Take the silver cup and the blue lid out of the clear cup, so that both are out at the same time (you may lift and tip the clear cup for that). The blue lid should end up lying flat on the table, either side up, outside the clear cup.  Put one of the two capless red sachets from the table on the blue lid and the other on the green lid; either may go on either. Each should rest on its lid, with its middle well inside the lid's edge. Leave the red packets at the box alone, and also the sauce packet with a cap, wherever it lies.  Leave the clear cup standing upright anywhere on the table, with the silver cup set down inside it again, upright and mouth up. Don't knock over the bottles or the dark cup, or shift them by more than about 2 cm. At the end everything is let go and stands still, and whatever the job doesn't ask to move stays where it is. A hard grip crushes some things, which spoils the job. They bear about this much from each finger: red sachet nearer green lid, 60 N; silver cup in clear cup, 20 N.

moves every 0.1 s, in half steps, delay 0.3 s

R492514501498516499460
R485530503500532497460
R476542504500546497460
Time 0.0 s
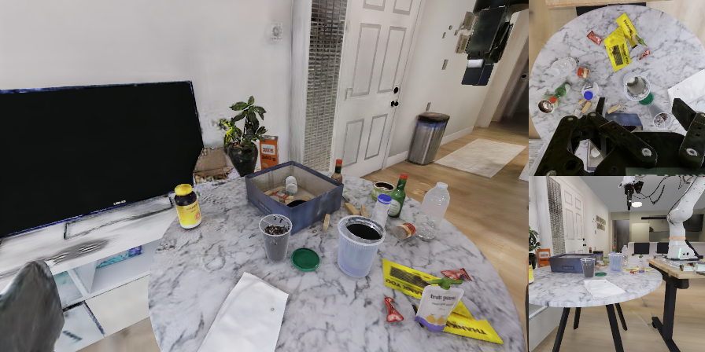C527 R596513356495600493423492437088e671446264

R471550505501554496467
R469552504500558497477
R469552504500558497487
R471550505500558497500
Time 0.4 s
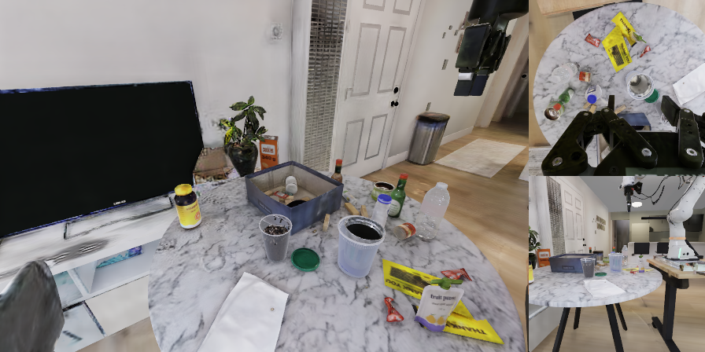C527 R595517357496600493415493448060e669446265

R471550505500560497500
R471550505500560497500
R471550505500560497500
R471550505498560499500
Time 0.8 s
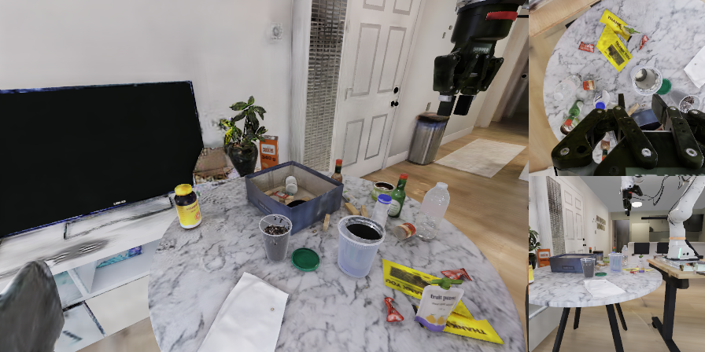C527 R591525357497600495404496474042e665445266

R471550505498560499500
R471550505498558499500
R471550505501558498500
R471550505501560498500
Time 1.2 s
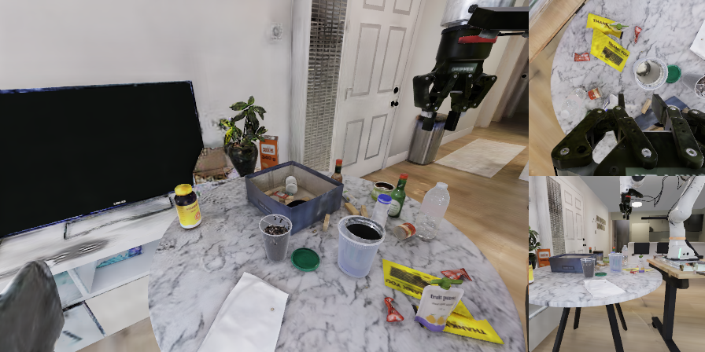C527 R587532357498600495400498502042e661444267

R469548504501560498500
R471548505498560499500
R471548505498560499500
R471550505500560500500
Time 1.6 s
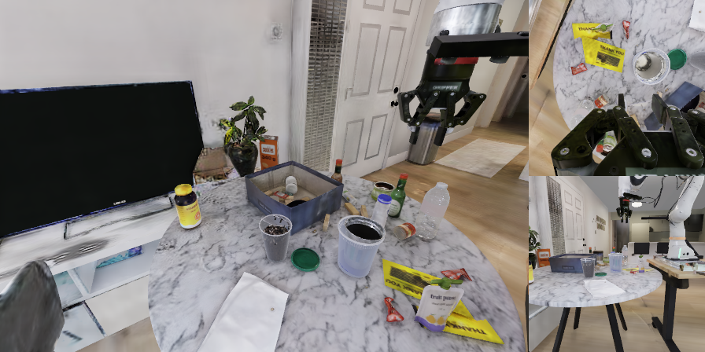C527 R583540358498600496405500530042e657443270

R471552505500560500500
R469552504500558500500
R471550505500558500500
R471550505500560500500
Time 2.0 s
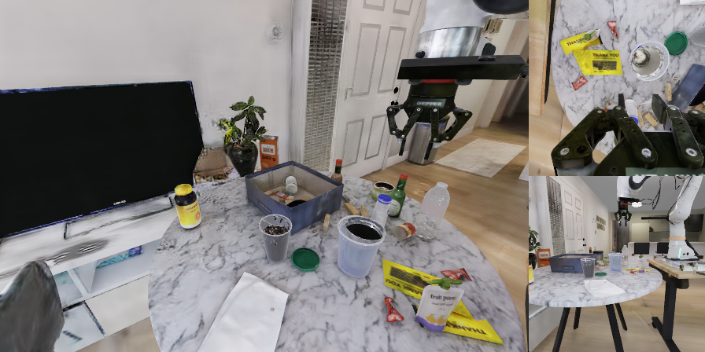C527 R579547359499600497417501556042e653443273

R471550505500560500500
R471550505500560500500
R471550505500560500500
R472552506500558500500
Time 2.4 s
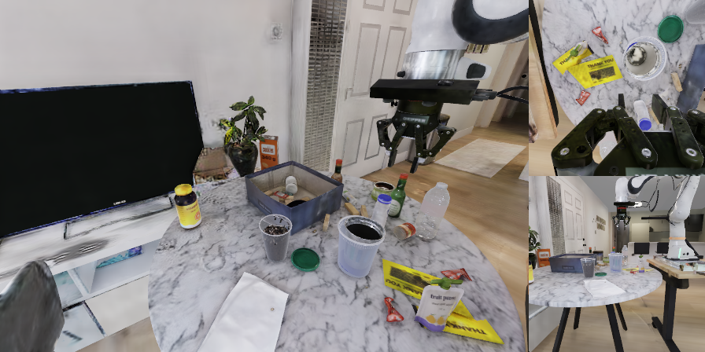C527 R575554359499600498436501577042e648443277

R471552508501558498500
R473552509501558498500
R474552510501558498500
R473552512502558497500
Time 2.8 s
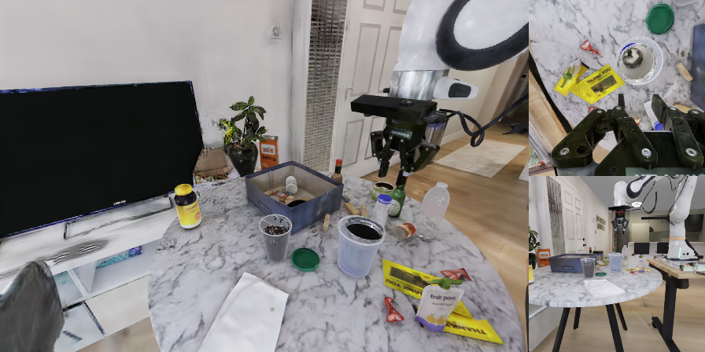C527 R570562359499600498461501592042e644443281

R473552515502558497500
R473566515502554497500
R473576515501548498500
R476572514501538498500
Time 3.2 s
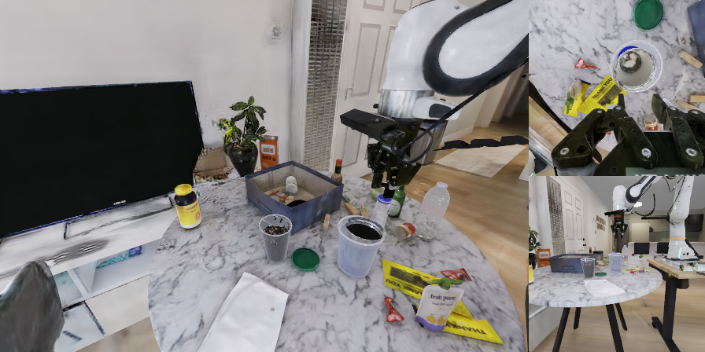C527 R567570359499600499489501599042e640444287

R480570512500526500500
R486562512500516500500
R489552511500508500500
R491542511
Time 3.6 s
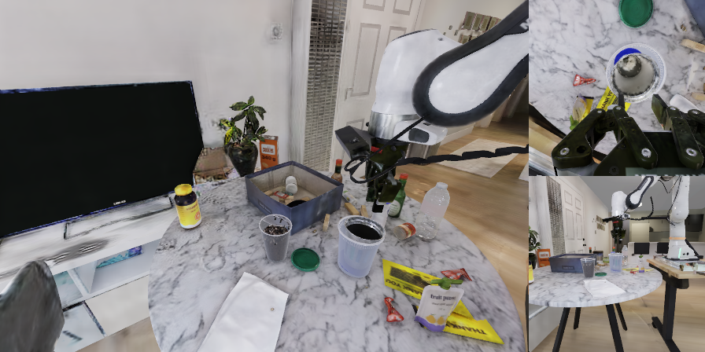C527 R564580359500600500512500599042e636446295

R493532512
R492524514
R493520515
R495518513
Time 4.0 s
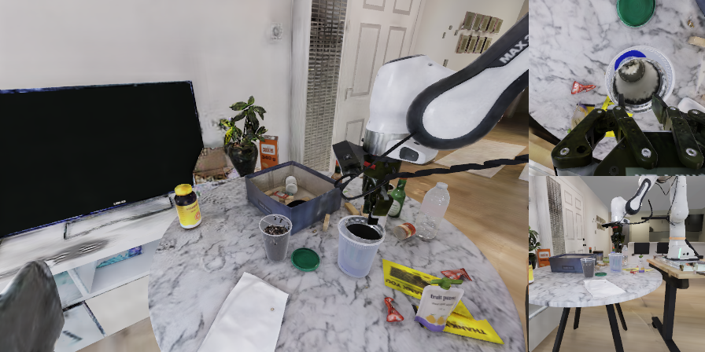C527 R564588359500600499516501599042e634448302

R496520515
R497520513
R497516513
R497510513
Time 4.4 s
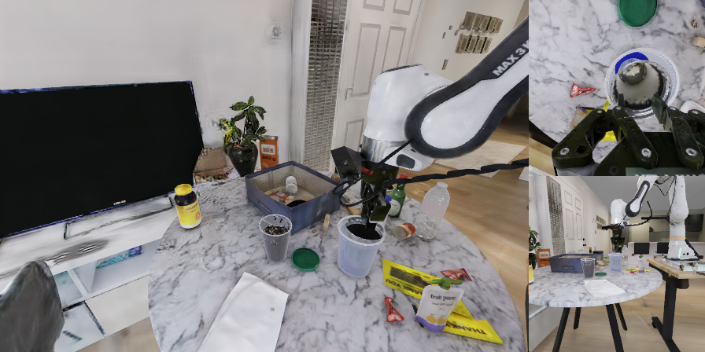C527 R563591359500600499516501599042e632449305

R497504513
R496500515
R496498515
R497500510
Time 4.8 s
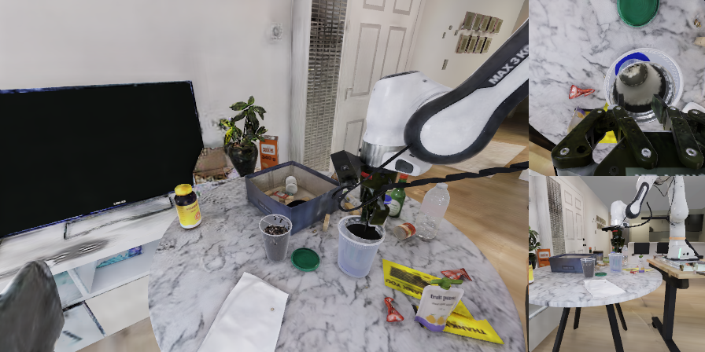C527 R563594359500600498516502599042e632450307

R498500506
hold
hold
hold
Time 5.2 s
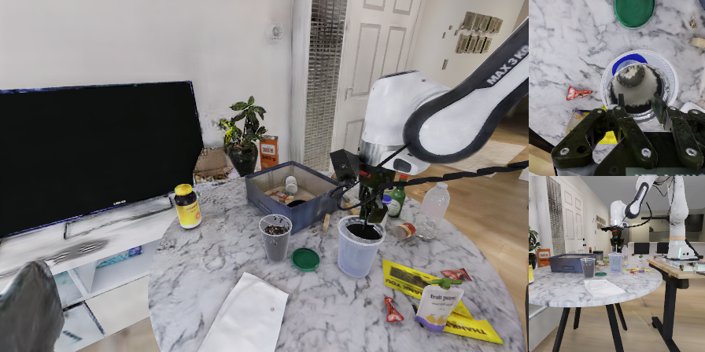C527 R563594361500600499517501599042e631450307

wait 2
R499506502502498501500
R499512502502494501500
R499516502500492500500
R500520500500492500500
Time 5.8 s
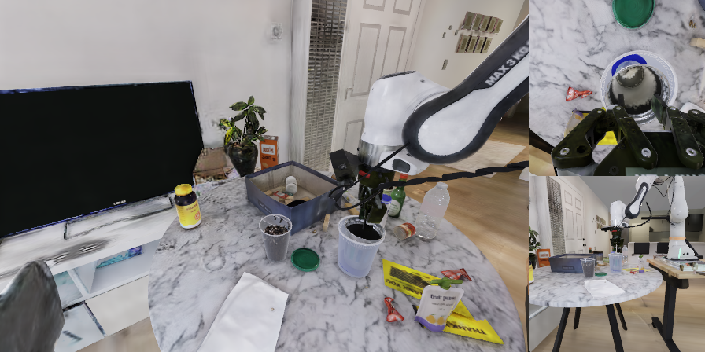C527 R562594361500600500517500599042e631450308

R499520502500492500500
R499518502500492500500
R499518502498494499500
R497518500
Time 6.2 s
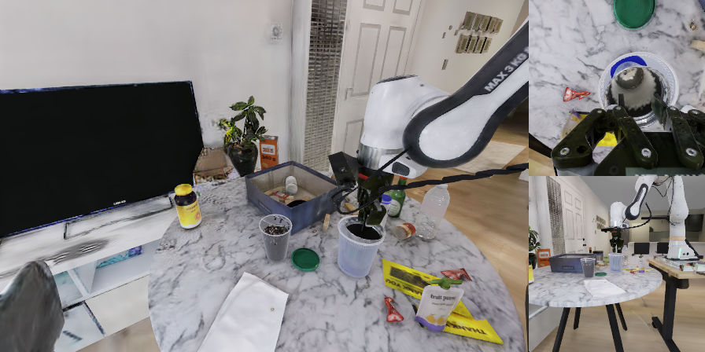C527 R562596361500600500514500599042e631451309

R497516500
R496518499
R496520499e482508501
R497518498e480506500
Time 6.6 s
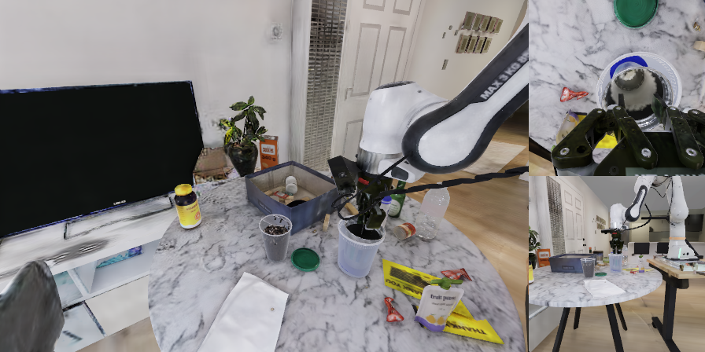C527 R563598362500600500512500599042e630452311

R494512495500496500512
R493506492499498502512
R494508495499498502509
R495512496
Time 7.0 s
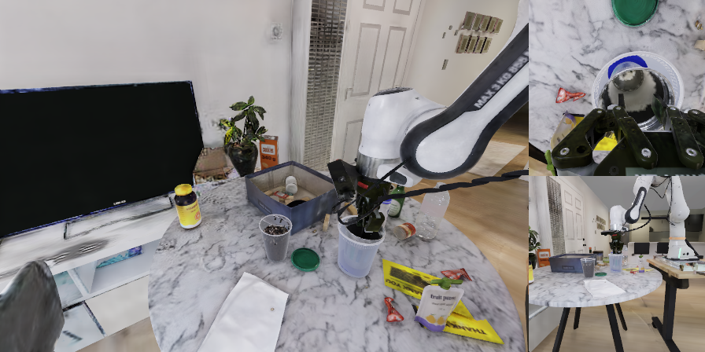C527 R563601362501600500512499599043e628453312

R497514495
R497516495
R495518496
R495514496e481506495
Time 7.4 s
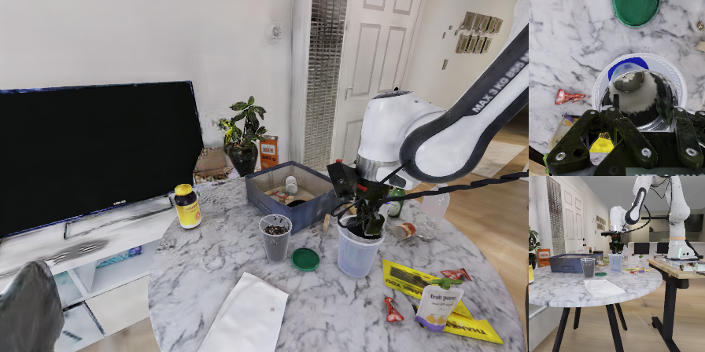C527 R563603362501600501512499599054e627454313

R495516496e478506496
R497520495
R497520490
R500500500500500500500
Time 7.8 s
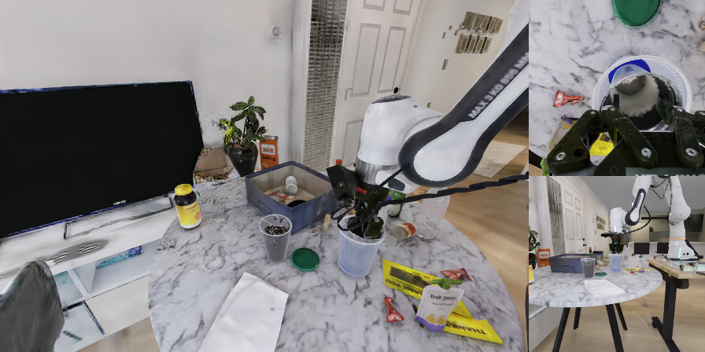C527 R562604362501600501512499599053e626455314

hold
hold
hold
R499486494
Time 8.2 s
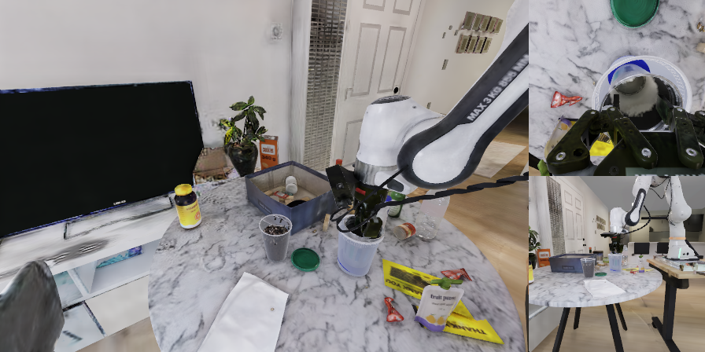C527 R562604363501600502511498599053e624455313

R499472494
R499434494
R502398494
R503356492
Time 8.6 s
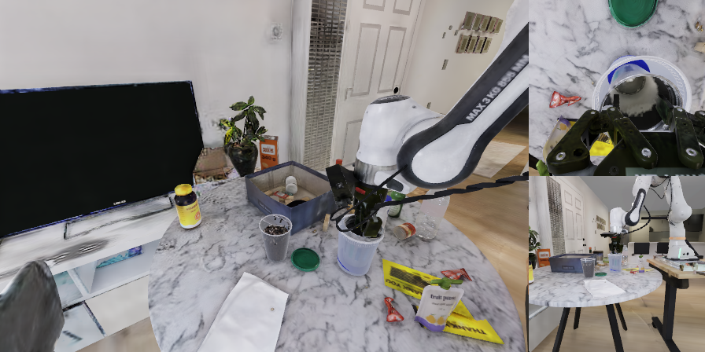C527 R562604363501600503512497599053e625454312

R505326487
R506312482
R510360477
R511364476
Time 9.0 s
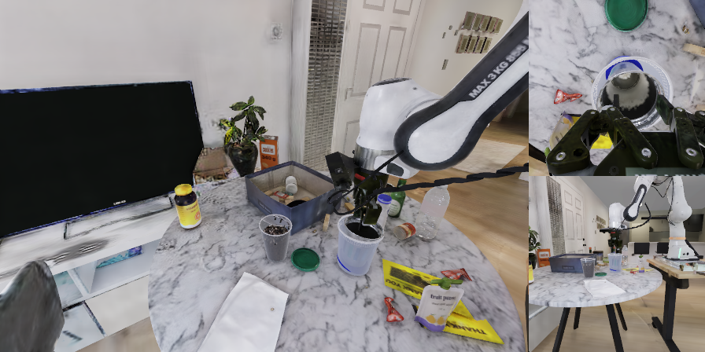C527 R561594365501600503513497599054e628451307

R511416476
R510450477496496499500
R506476479496496499500
R506492479494496498500
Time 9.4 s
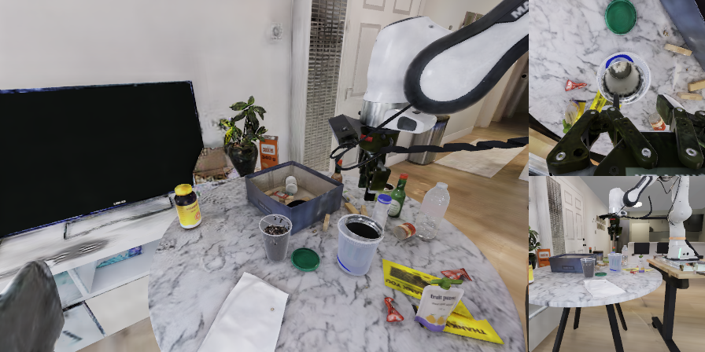C527 R561572365501600504513496599054e637445295

R506494479494496498500
R505494481494496498500
R504494485
R503492492
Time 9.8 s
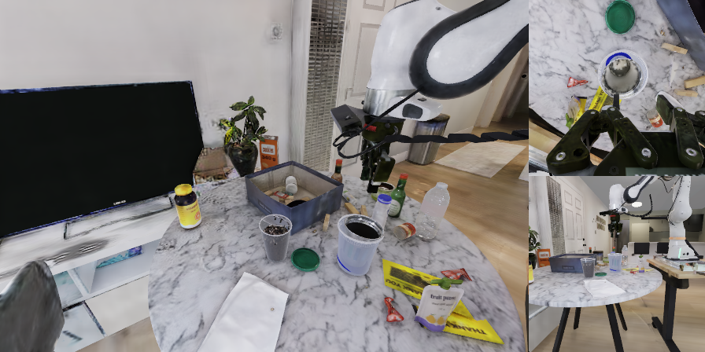C527 R562568365501600504513496599054e639445292

R504492498
R503492502
R503496502
hold
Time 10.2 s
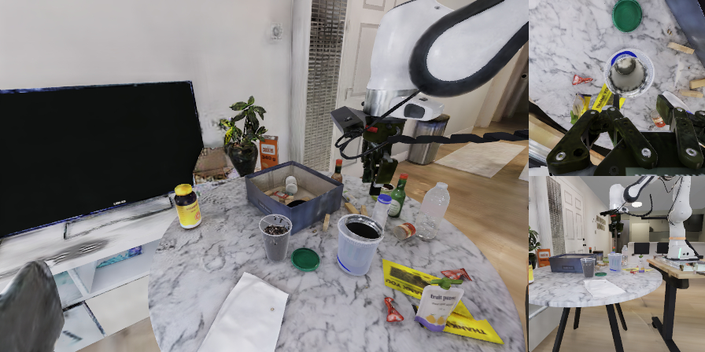C527 R562568362501600502511498599054e639444292

hold
hold
hold
R499532502499500502488
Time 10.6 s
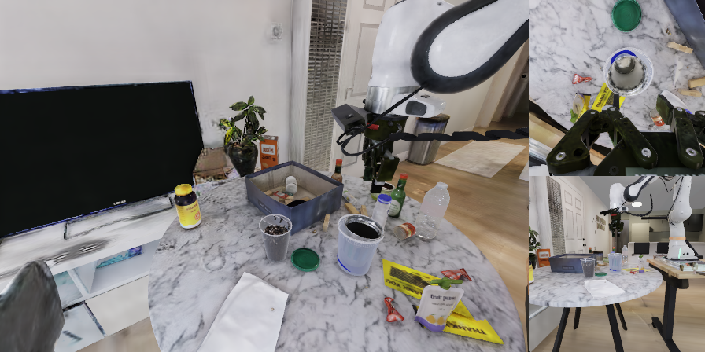C527 R562567363501600502511498599054e640444291

R499562502499502502488
R496592502498502503491
R493582505
R491584505
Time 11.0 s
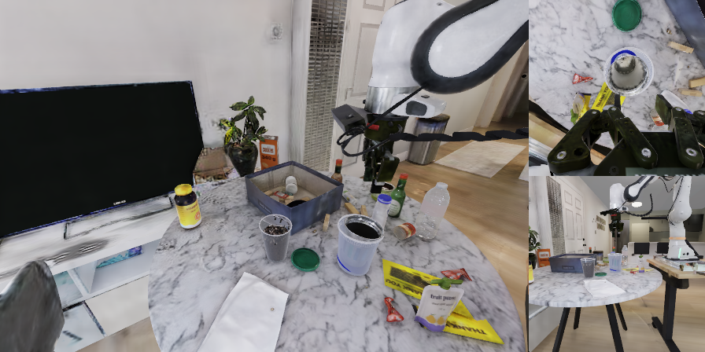C527 R563567362502600502511498599046e639444292

R488576509
R488570509
R491560508
R494552508
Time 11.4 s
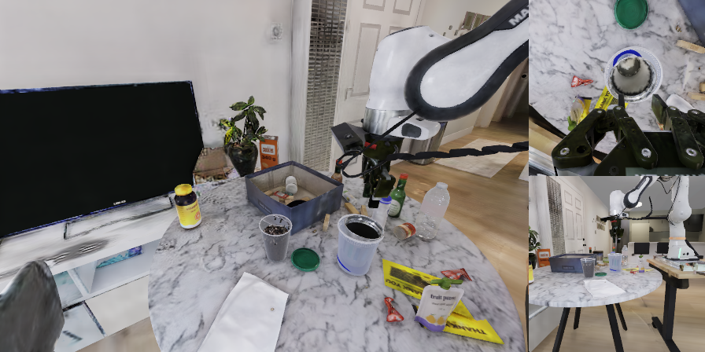C527 R563578362501600499512500599041e636446297

R495546509
R497540510
R497538510
R499534512
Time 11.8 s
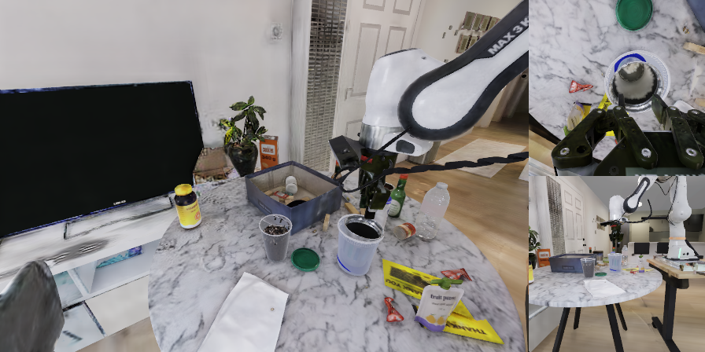C527 R562586362500600498512502599041e633448301

R499534512
R500534510
R500532510
R500526510
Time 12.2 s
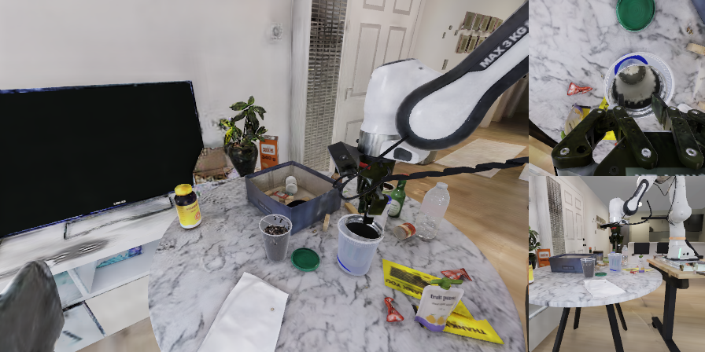C527 R562589362500600498511502599041e631449304

R500520510
R500516510
R499514512
R499512507
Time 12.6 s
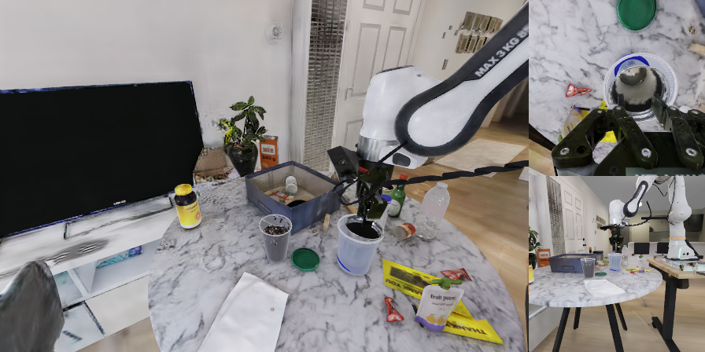C527 R562592362500600498511502599041e630450305

R501510506
R500506503
R500500500
hold
